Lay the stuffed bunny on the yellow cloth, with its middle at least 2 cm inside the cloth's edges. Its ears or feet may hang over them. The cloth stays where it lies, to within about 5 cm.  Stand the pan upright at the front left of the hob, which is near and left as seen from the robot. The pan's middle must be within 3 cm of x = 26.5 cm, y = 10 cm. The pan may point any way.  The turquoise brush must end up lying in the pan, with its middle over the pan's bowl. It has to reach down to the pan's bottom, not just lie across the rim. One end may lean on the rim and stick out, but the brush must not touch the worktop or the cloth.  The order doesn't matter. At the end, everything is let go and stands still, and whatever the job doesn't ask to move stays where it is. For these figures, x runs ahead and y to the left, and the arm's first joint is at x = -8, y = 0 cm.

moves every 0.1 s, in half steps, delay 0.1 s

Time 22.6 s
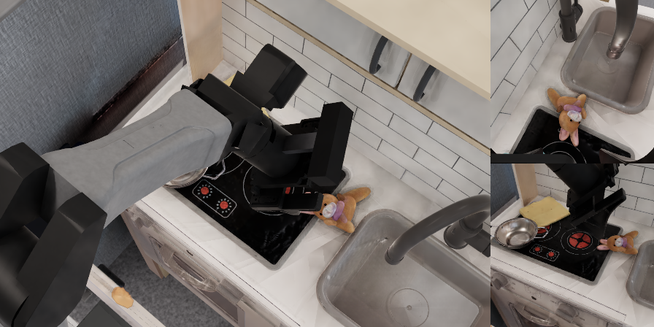C566 R520702327564576488475506403068

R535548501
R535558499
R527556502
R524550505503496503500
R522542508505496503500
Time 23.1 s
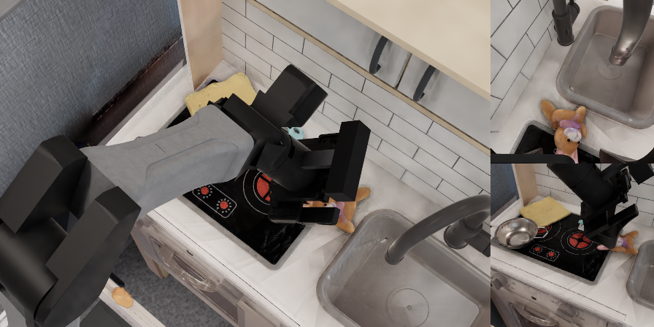C566 R527710325564575486472506404068

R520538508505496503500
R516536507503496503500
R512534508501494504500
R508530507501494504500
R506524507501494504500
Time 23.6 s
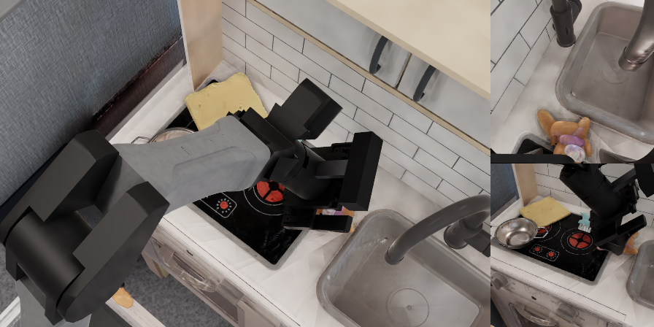C566 R532715325565575487472507404068

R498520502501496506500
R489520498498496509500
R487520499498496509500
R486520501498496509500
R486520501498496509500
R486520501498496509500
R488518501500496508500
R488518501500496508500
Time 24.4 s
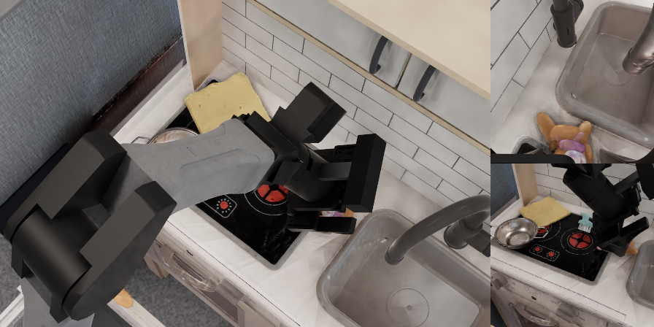C566 R533716324565575487473507404068

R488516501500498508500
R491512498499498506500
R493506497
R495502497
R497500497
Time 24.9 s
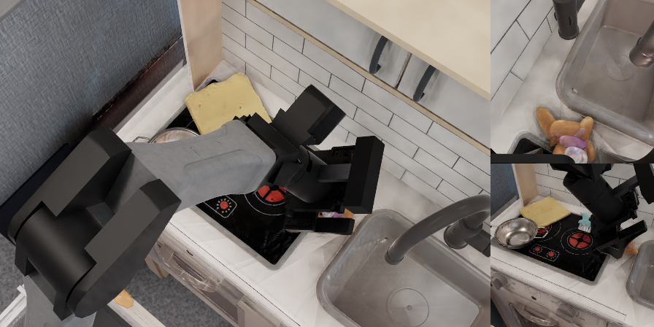C566 R532718325563577489475507404068

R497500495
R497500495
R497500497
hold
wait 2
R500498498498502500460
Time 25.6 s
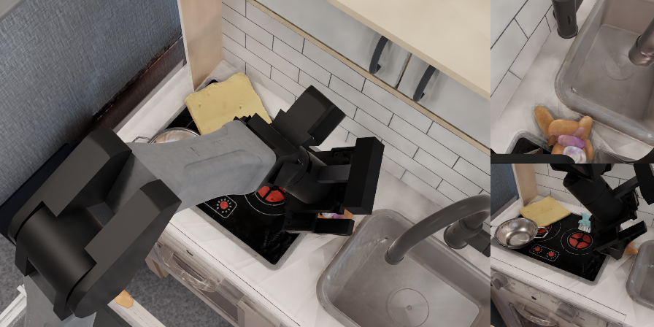C566 R531719325562578489474507404068

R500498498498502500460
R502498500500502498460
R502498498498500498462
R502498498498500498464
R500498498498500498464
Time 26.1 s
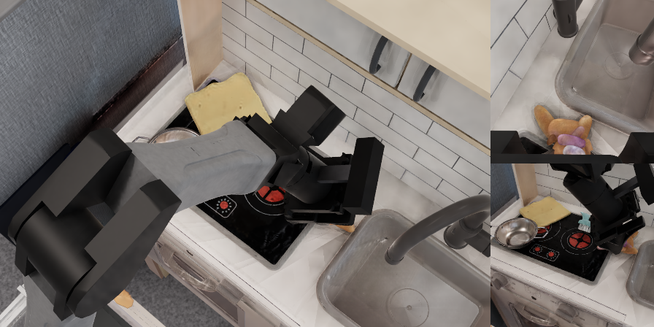C566 R531719325562578489474507404037

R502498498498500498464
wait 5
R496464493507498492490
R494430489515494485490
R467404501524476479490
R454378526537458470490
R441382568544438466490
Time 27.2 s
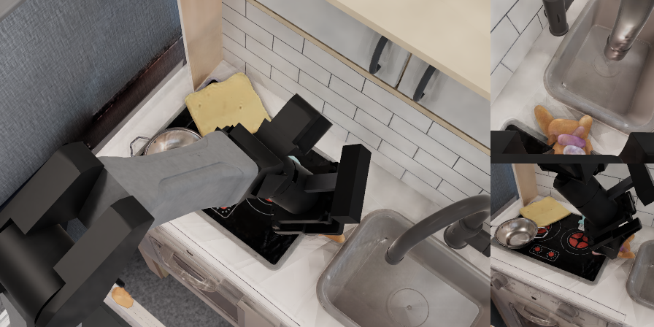C566 R525714319563577491479505402036

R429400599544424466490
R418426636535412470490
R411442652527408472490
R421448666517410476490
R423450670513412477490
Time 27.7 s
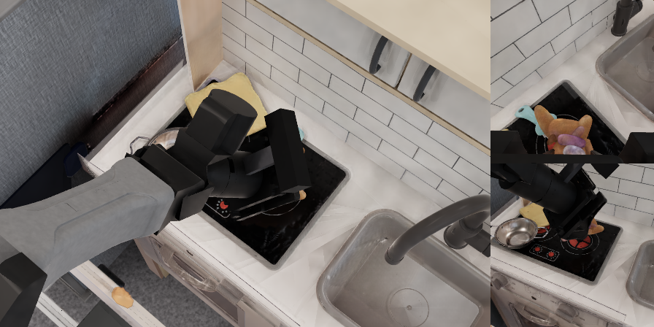C566 R509705331567569527524514404036

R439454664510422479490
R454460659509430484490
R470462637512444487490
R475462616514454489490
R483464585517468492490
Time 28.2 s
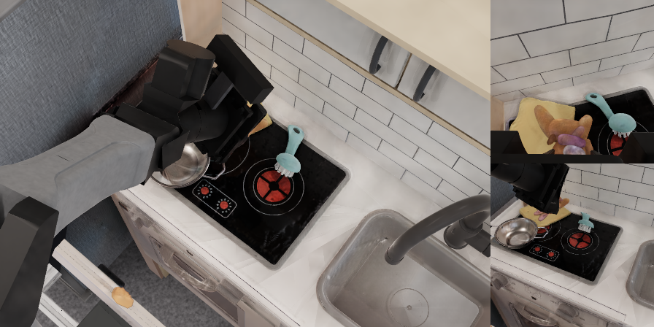C566 R497705353555568548562505422036

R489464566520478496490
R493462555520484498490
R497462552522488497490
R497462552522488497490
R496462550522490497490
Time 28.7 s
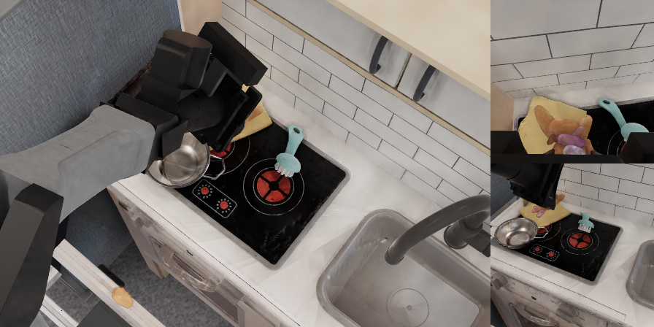C566 R496705356553568551568503427036

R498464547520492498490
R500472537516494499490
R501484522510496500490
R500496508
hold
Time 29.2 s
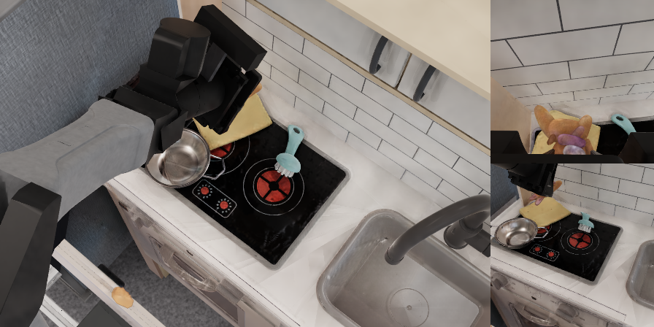C566 R496700363551562560571509430036

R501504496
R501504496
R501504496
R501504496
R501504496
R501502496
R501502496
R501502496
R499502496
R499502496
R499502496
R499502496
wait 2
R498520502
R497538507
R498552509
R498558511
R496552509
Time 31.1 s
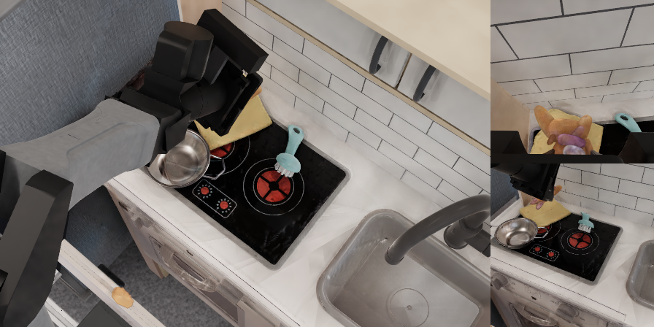C566 R496705364550564559571509430036

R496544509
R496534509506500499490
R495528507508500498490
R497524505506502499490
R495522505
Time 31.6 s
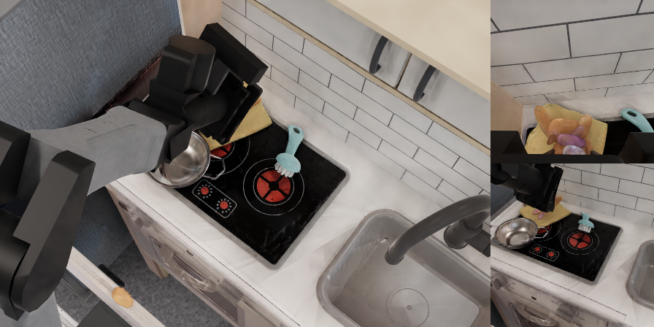C566 R496712364550564559571509430036

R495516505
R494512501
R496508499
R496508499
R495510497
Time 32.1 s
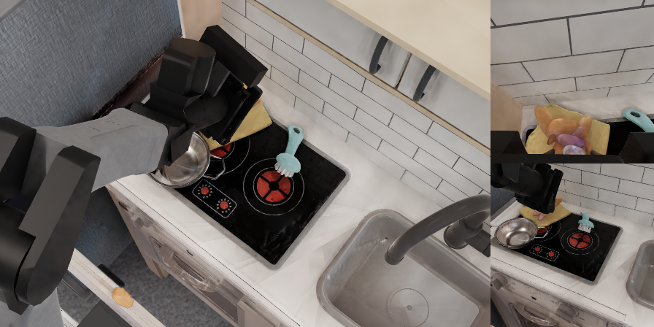C566 R496713365550563560571509430036

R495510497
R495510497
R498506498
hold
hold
